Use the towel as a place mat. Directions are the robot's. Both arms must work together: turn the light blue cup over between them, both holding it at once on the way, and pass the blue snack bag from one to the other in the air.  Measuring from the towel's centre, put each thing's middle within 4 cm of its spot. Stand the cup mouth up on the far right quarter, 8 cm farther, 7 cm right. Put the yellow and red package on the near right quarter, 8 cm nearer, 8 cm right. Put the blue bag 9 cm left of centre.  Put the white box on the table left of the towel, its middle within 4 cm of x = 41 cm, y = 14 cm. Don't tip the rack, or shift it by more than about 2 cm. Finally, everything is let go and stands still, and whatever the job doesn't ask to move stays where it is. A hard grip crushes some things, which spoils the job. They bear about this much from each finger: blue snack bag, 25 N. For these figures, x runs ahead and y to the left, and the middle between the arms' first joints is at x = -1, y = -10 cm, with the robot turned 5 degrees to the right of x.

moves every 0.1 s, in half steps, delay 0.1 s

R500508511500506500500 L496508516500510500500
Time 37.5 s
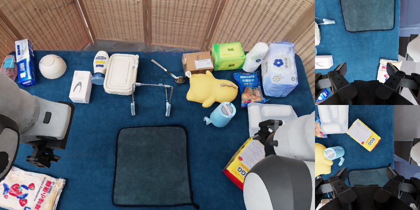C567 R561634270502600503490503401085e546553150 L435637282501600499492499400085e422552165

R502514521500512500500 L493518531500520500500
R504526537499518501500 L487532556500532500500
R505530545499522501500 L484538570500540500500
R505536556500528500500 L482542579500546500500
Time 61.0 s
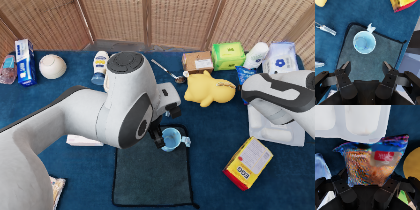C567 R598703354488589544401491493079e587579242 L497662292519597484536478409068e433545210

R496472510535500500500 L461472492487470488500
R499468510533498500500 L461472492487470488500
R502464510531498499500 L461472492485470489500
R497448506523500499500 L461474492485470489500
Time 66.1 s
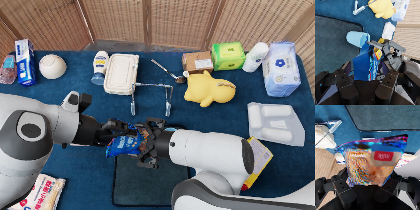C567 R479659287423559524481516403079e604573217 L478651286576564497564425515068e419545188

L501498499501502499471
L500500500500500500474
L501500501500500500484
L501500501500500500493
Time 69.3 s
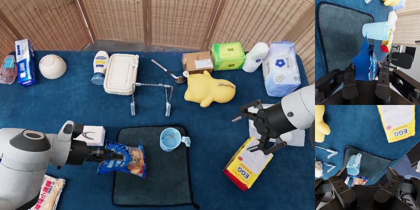C567 R564655290455588487540507409085e615576182 L467681276585553494553415499039e424546217

R625522521498468473500 L513542504
R625522521496468472500e476474549 L511540502
R624528519495468473500e476478549 L507532501
R625532521495468473500 L506524503
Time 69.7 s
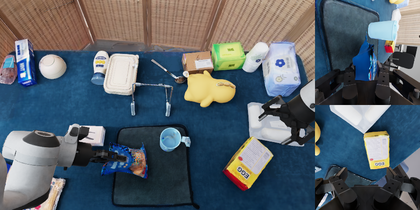C567 R590660293478595477561495421085e613573191 L468689276584553493553415498039e427549227

R588560516498478482500 L504516504
R553586508498488490500 L504516501
R518582501 L503516500
R509558502e505510518 L503516500
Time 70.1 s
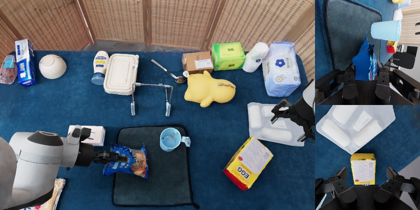C567 R606672296492596473571486431085e612574198 L469692276585553494553415498039e429551231

R504522501e496496507 L501512501
R503508500 L501510501
L500506500
L501506499
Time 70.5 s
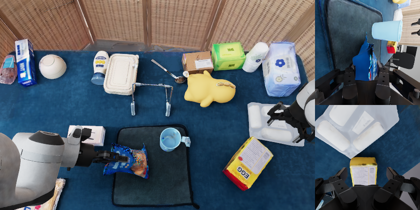C567 R606677296493596473571486431085e613575200 L469693276585553494553415498039e430551233

R503502497 L501506499
R503502497 L501506499
L500506500
L499506499
L500504500
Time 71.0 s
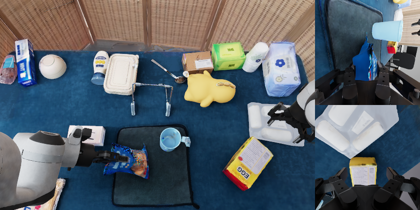C567 R606677296493596473571486431085e613575200 L469694276585553494553415498039e430552233

hold
hold
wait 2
R500500500500500500460 L499502499500500500521
R500500500500500500460 L499500499500500500521
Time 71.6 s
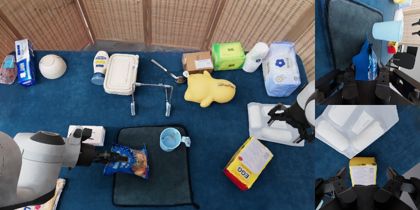C567 R606677296493596473571486431084e613575200 L469694276585553494553415498041e430552233

R500500500500500500460 L500498500500500500518
R500500500500500500460 L502492504501498499509
R500500500500500500460 L486498503
R500500500500500500460 L473506500
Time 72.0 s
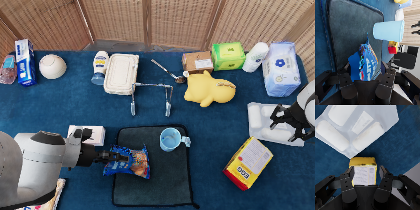C567 R606677296493596473571486431051e613575200 L469694276584553494553416498060e430552234

R500500500500500500460 L462510500
R500500500500500500462 L463510504
R500500500500500500471 L462508506
R500500500500500500480 L459504503
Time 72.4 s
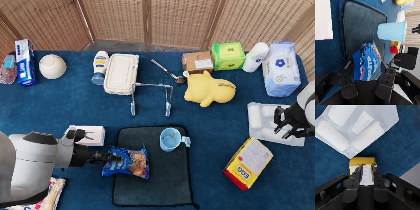C567 R606677296493596473571486431016e613575200 L462697277584554495554416499060e428553236

R500500500500500500489 L452500502
L451496503
L468468503
L486440501
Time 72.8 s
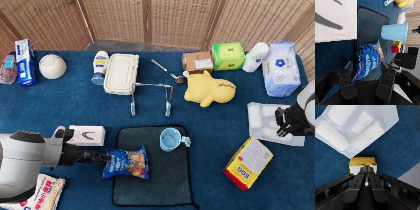C567 R606677296493596473571486431001e613575200 L453696277584553495553416498060e425553235

L507406495503504503500
L515396489505506507500
L559428481512512517500
L595464474518518525500
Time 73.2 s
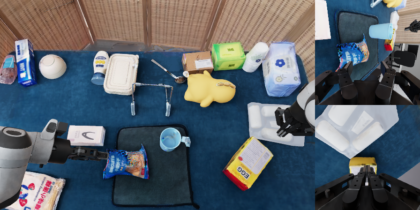C567 R606677296493596473571486431001e613575200 L455678277583556494556417493060e421546215

L622496468520520532500
L618496476521518530500
L612494479522518529500
L612498476521520527500
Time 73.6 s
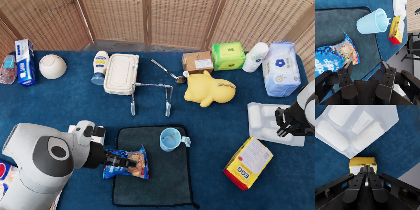C567 R606677296493596473571486431001e613575200 L478675271568573492569433472060e422544197

L614498477521518527500
L614496480521516525500
L615500481519516523500
L614502480516514521500
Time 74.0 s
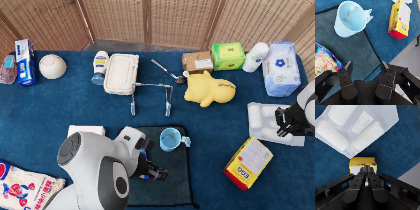C567 R606677296493596473571486431001e613575200 L503675266552586496574453452060e427544195

L612504481512512519500
L612502481512510517500
L614506483512510517500
L615506481512508514500
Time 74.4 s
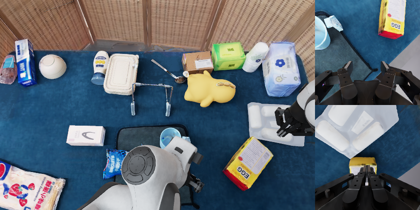C567 R606677296493596473571486431001e613575200 L527675260540592500574468441060e438545203

L615506481509508514500
L607506484509508514500
L565504495506504508500
L559504495507502507500
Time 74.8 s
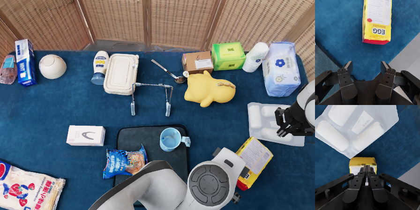C567 R606677296493596473571486431001e613575200 L549676255532595504572478434060e449549213

L566504490507506510500
L576502486507504510500
L556502495505502507500
L514502508
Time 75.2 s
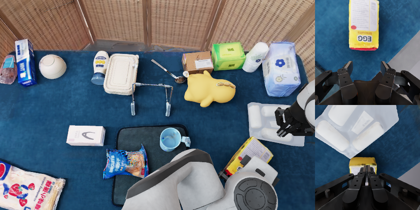C567 R606677296493596473571486431001e613575200 L563677252527596507571485431060e456552218

L502500504
L499500504
L499500504
hold
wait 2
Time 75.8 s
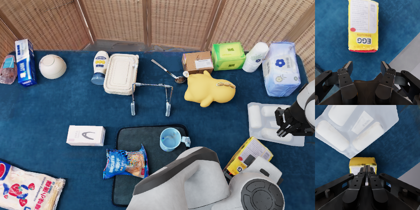C567 R606677296493596473571486431001e613575200 L564677253526596508571486431060e458553218

hold
hold
R499518501 L499518501500500500460
R499538501 L500536500500500500460
R496556502 L500554500499500499460
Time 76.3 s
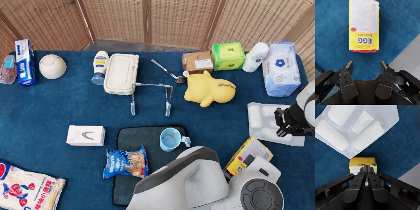C567 R606679296493596473571486431001e613576201 L564679253526596508571487431052e459554219

R494558503 L501556501499500499460
R497554503 L502550504501500499462
R500552503 L503546503501500499472
R499550501 L506546500501500499481
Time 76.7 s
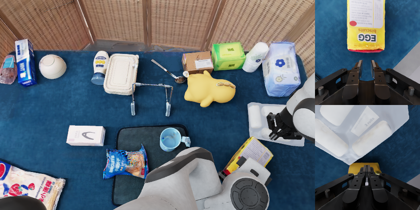C567 R606691296493596473571486431001e616580204 L564690253526596507571486431015e465558223

R497550500e505514515 L504546504500500500490
R490534493e499502507 L512530511
R485520486 L519514518
R485504484 L518500519
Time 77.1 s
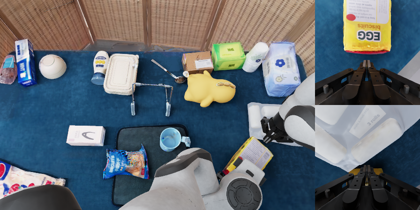C567 R604699295492596473571486431001e617582206 L565698254526596507571486431001e470562226

R488502486 L512502514
R491500489 L510502510
R490500490 L510500510
R490498490 L512500511
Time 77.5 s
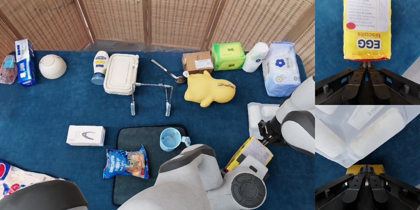C567 R602700292493596473571486431001e616581205 L567699257526596508571487431001e472564227

R487498488 L513500512
R488500489 L512498511
R488500489 L510498510
R488500489 L507498510
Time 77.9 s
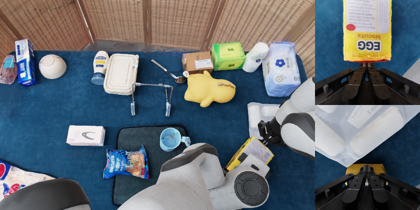C567 R602699292493596474571486431001e616580204 L568699258525597507571487431001e472564227

R488500489 L507498510
R488500489 L509498508
R488502489 L507498510
R488502489 L507498510
R488502489 L509498508
R488502489 L509498508
R488502489 L507498510
R488502489 L509498508
R488502489 L507498510
R488502489 L507498510
R488482489 L507480510
R488464489 L507460510
R477444484497504503499 L495440509500504497499
R467442477497506503499 L480434504500506497499
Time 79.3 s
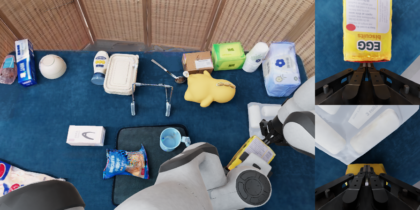C567 R602695292494596474570486430001e615578202 L568695258525597507570487430001e469562227

R439466463497516503499 L443458499501514496499
R422486452496522502499 L418478498501522496499
R407500447497524503499e471462476 L402492497500524494499
R409498448499524501499e466460474 L405490499500524494499
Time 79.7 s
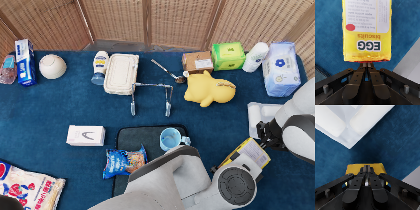C567 R591689286490596475561486422001e611572196 L554688256525597504561487422001e458555223

R410498447499524501499 L409490495501524496499
R405500447499524501499 L408490494501524496499
R406500448499526504499 L411490496501524496499
R406498448500526503499 L412488498501524496499
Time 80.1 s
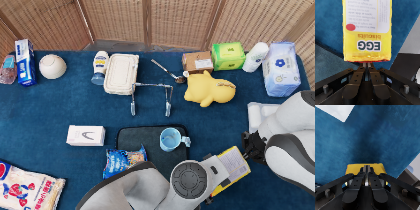C567 R574689277486596477546486412001e605565191 L532689254526597499546486412001e448549215

R405498450500526503499e472476474 L414488496501524496499
R403498449499524501499e472478477 L413490493501524496499
R402498450499524501499 L415492495501526496499
R402496453501524501499 L415492498501526496499
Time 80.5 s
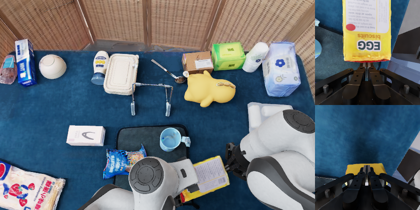C567 R557689267481596479529485405001e600561187 L511688253525596494529486405001e442546201

R408502456501524501499 L425498499500522497499
R413508458501522501499 L433504496500520497499
R444524475500512503499 L466520499500512497499
R468538490 L493534502
